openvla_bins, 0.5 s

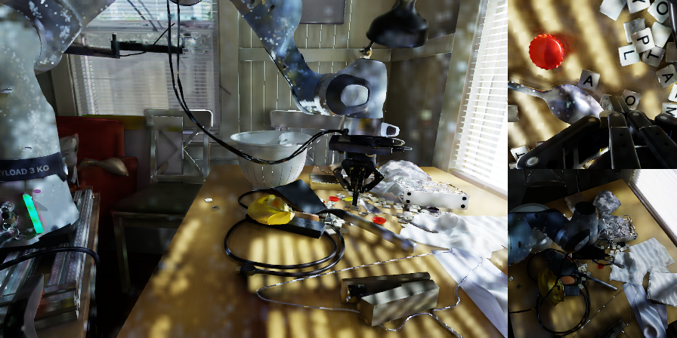R 265 83 794, -1 97 25, -90 -11 42, 2. Camera 315, 1 -96 -27

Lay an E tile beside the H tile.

128 130 128 128 127 129 7
